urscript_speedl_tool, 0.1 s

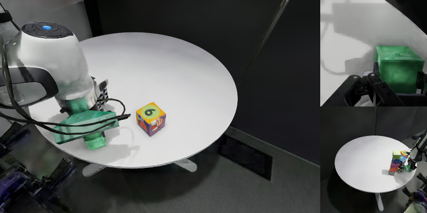R -182 463 276, 0 100 0, -92 0 -40, 48. Camera 493, 5 74 67, 100 -7 0

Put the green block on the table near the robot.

speedl(in_tool([0.000, 0.000, 0.000, 0.00, 0.00, 0.00]), a=5)
rq_move(231)
